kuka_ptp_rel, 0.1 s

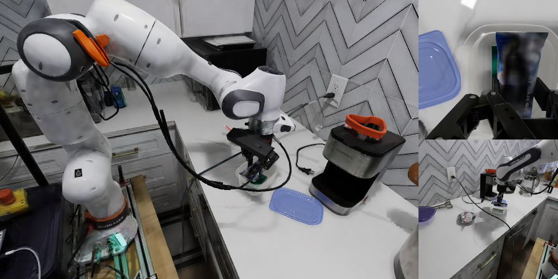R joints -8 -4 -9 -128 1 125 -36, 493 -152 79, -1 0 -100, -30 95 0, 44. Camera 116 -560 583, 36 74 -58, 89 -45 -2

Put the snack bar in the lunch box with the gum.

PTP_REL {A1 0.00, A2 0.54, A3 0.01, A4 -0.32, A5 0.13, A6 0.89, A7 -0.08}
GRIP(4.0)
